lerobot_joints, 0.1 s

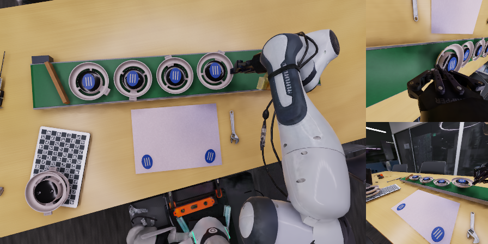R joints -16 36 -4 -84 33 110 -31, 685 -123 115, 7 47 -88, 4 88 47, 5. Camera 459 171 893, 5 -10 -99, -8 -99 9
{"j1.pos": -16.2, "j2.pos": 35.5, "j3.pos": -4.0, "j4.pos": -83.7, "j5.pos": 32.6, "j6.pos": 110.4, "j7.pos": -31.3, "grip.pos": 6}

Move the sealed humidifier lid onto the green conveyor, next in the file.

{"j1.pos": -16.0, "j2.pos": 39.2, "j3.pos": -4.7, "j4.pos": -79.5, "j5.pos": 30.8, "j6.pos": 108.1, "j7.pos": -29.4, "grip.pos": 0}
